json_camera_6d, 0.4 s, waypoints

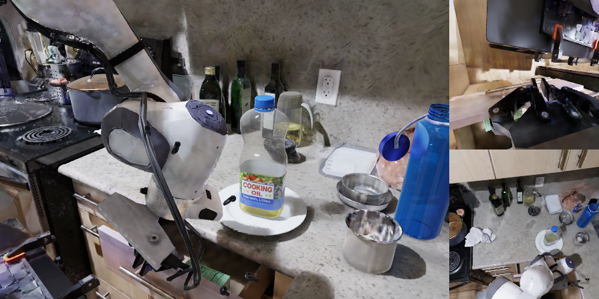R -157 222 629, -38 80 47, -75 -56 34, 16. Camera 624, 0 -91 -42
{"arm": {"position": [-0.157, 0.222, 0.629], "rotation": [-0.533, 0.221, -0.817, -0.754, -0.562, 0.340], "gripper": 0.016}}

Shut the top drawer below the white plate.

{"arm": {"position": [-0.160, 0.271, 0.645], "rotation": [-0.540, 0.324, -0.777, -0.765, -0.575, 0.292], "gripper": 0.015}}
